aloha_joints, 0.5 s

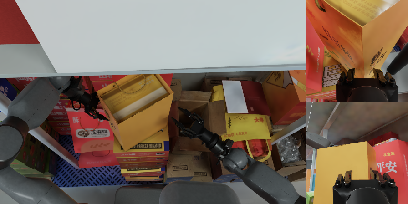R joints -36 19 -26 117 63 32 -14, 452 -38 110, 50 82 27, 86 -52 0, 52. L joints 104 47 -49 -81 -73 -15 71, 467 244 36, -12 -61 -79, -99 16 3, 54. Camera 33 57 1077, 43 0 -90, 4 -100 2
[1.823, 0.815, -0.854, -1.409, -1.277, -0.266, 1.237, 0.60, -0.629, 0.338, -0.460, 2.046, 1.105, 0.554, -0.247, 0.58]

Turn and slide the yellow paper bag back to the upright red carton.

[1.727, 0.765, -0.807, -1.535, -1.293, -0.179, 1.187, 0.58, -0.629, 0.338, -0.460, 2.046, 1.105, 0.554, -0.247, 0.58]
